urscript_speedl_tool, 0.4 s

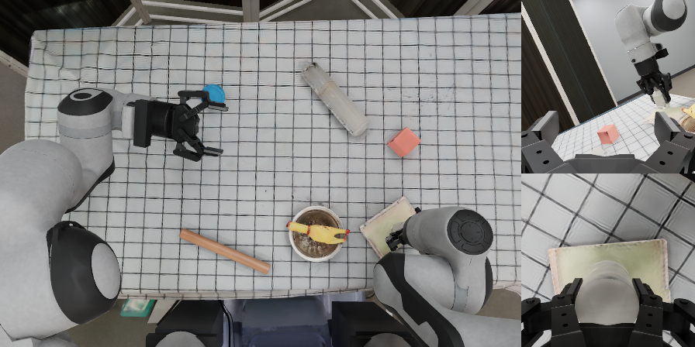R 341 936 -43, 5 100 -4, -88 3 -48, 44. L -81 797 172, 97 -11 -21, -15 40 -90, 85. Camera 1004, 0 99 10, 100 0 0

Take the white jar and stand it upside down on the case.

speedl(in_tool([0.004, 0.005, 0.013, -0.01, 0.01, 0.01]), a=5) # right
rq_move(244) # right
speedl(in_tool([-0.002, 0.000, 0.003, 0.00, 0.00, -0.01]), a=5) # left
rq_move(0) # left
